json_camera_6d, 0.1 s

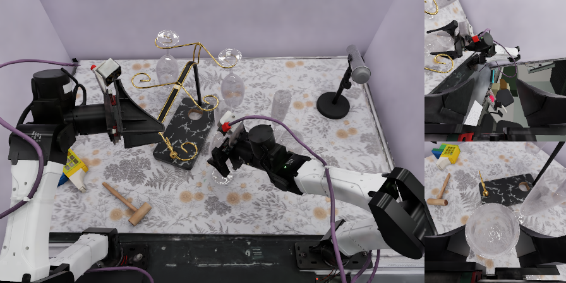R 17 24 906, -76 -26 60, 57 -71 41, 75. L -111 -22 637, 96 -12 25, 22 -22 -95, 91. Camera 940, -2 -52 -85
{"right": {"position": [0.017, 0.024, 0.906], "rotation": [-0.322, -0.656, -0.683, 0.571, -0.710, 0.413], "gripper": 0.075}, "left": {"position": [-0.111, -0.022, 0.637], "rotation": [-0.168, -0.969, 0.183, 0.215, -0.218, -0.952], "gripper": 0.091}}

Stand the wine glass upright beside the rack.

{"right": {"position": [0.017, 0.027, 0.913], "rotation": [-0.321, -0.658, -0.681, 0.572, -0.708, 0.414], "gripper": 0.035}, "left": {"position": [-0.111, -0.022, 0.637], "rotation": [-0.168, -0.969, 0.183, 0.215, -0.218, -0.952], "gripper": 0.091}}
